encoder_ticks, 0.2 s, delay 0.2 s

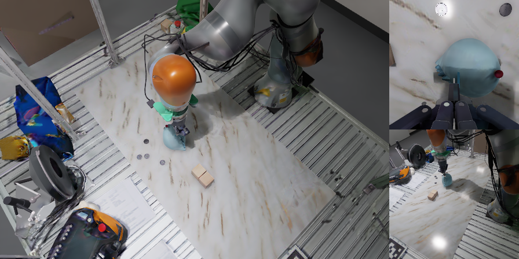R joints -8 33 0 -87 0 60 -5, 557 -85 136, 0 0 -100, -4 -100 0, 1. Camera 842 320 1121, -31 -33 -89, -76 65 2
1952,2418,2048,1059,2042,2736,1992,1

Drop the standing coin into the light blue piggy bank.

1946,2421,2047,1059,2042,2733,1987,0
